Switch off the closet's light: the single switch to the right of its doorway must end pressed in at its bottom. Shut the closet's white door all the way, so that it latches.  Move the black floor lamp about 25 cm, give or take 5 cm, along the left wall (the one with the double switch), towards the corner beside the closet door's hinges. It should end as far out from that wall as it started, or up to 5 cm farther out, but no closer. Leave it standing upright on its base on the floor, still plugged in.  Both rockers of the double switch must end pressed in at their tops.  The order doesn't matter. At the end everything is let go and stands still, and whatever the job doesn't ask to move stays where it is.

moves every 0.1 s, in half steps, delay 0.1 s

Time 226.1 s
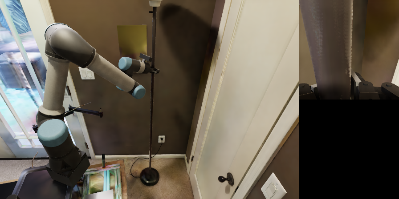C535 R514626516570544557563500423000

R491484501
R491484501
R491484501
R491484501
R493484500
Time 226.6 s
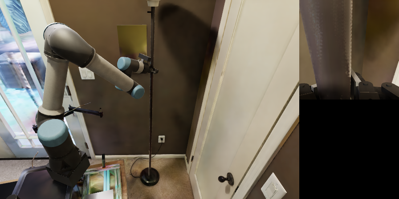C535 R512626516570544557563500423000

R494484501
R494484501
R492482503
R493482500
R493484500
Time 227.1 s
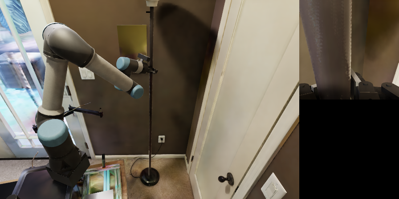C535 R511626516570544557563500423000

R493482500
R494482501
R494482501
R494482501
R494482501
